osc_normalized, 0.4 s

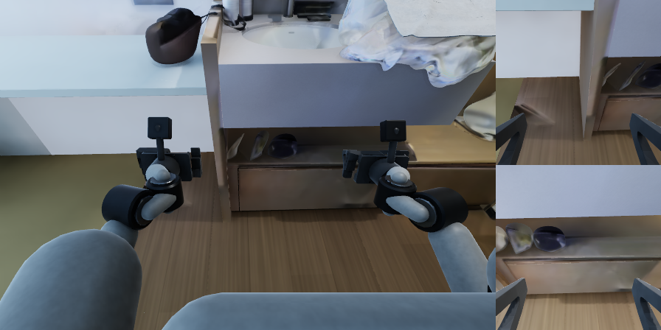R 509 -229 -115, 94 2 -35, 1 -100 -2, 90. L 511 228 -109, 94 -1 -34, -1 -100 1, 89. Base. Camera 65 59 295, 70 0 -71, 0 -100 0

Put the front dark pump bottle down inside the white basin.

[0.000, 0.000, 0.184, 0.000, 0.000, 0.000, -0.98, 0.000, -0.001, 0.184, -0.003, 0.001, -0.001, -0.97, 0.000, 0.000, 0.000]
